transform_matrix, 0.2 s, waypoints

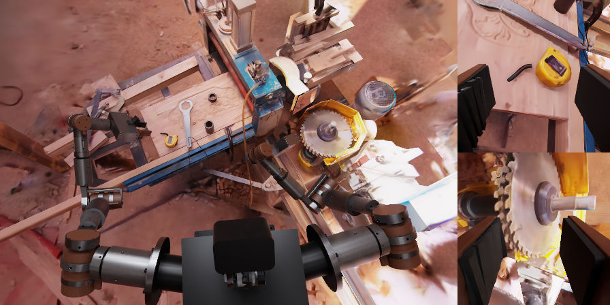R 450 -299 79, 39 -76 -52, 10 -52 85, 35. L 546 359 122, 14 -72 -68, -84 -45 31, 51. Camera -2 21 1291, 33 -1 -94, -8 -100 -1
right matrix: 0.916 0.103 0.387 0.450 0.380 -0.525 -0.762 -0.299 0.125 0.845 -0.520 0.079; gripper: 0.035
left matrix: 0.528 -0.838 0.138 0.546 -0.526 -0.450 -0.722 0.359 0.667 0.309 -0.678 0.122; gripper: 0.051

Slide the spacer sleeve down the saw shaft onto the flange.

right matrix: 0.876 0.086 0.474 0.427 0.425 -0.603 -0.675 -0.253 0.228 0.793 -0.565 0.085; gripper: 0.072
